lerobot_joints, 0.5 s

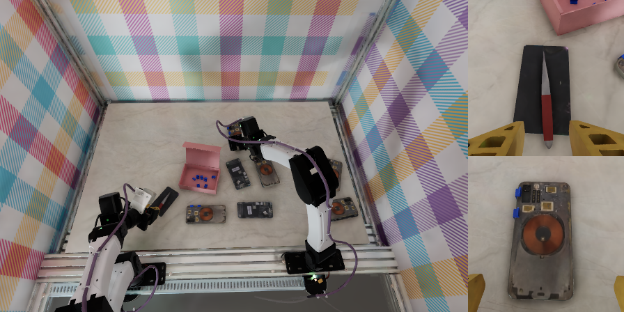R joints 25 119 79 -7 10 10, 497 -107 70, 67 12 -73, 20 -98 2, 92. L joints 10 46 15 -23 29 33, 218 259 66, 58 -40 -71, -56 -83 1, 31. Camera -123 7 965, 51 -6 -86, -8 -100 2
{"right_j1.pos": 24.6, "right_j2.pos": 118.7, "right_j3.pos": 78.6, "right_j4.pos": -7.0, "right_j5.pos": 10.0, "right_j6.pos": 9.7, "right_grip.pos": 99, "left_j1.pos": 9.5, "left_j2.pos": 45.9, "left_j3.pos": 15.2, "left_j4.pos": -23.0, "left_j5.pos": 29.3, "left_j6.pos": 33.5, "left_grip.pos": 34}

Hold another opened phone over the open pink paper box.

{"right_j1.pos": 25.1, "right_j2.pos": 121.2, "right_j3.pos": 80.3, "right_j4.pos": -6.0, "right_j5.pos": 10.5, "right_j6.pos": 11.6, "right_grip.pos": 100, "left_j1.pos": 9.5, "left_j2.pos": 45.9, "left_j3.pos": 15.2, "left_j4.pos": -23.0, "left_j5.pos": 29.3, "left_j6.pos": 33.5, "left_grip.pos": 34}
